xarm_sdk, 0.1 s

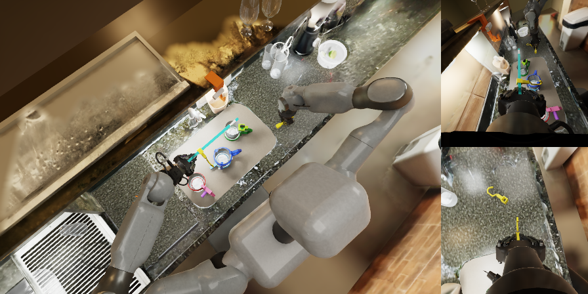R 325 -439 43, -1 -11 -99, -99 15 0, 11. L 411 52 255, 26 -63 -73, -96 -7 -28, 12. Camera 132 133 1272, 23 -18 -96, -62 -79 0
right.set_servo_cartesian([324.9, -438.5, 43.4, -179.8, -6.5, -98.4])
right.set_gripper_position(109)
left.set_servo_cartesian([410.8, 51.6, 254.9, -159.2, -38.5, -98.9])
left.set_gripper_position(113)

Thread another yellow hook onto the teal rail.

right.set_servo_cartesian([324.6, -438.2, 43.4, -179.8, -6.5, -98.4])
right.set_gripper_position(0)
left.set_servo_cartesian([409.1, 51.4, 263.1, -155.7, -37.8, -101.0])
left.set_gripper_position(0)
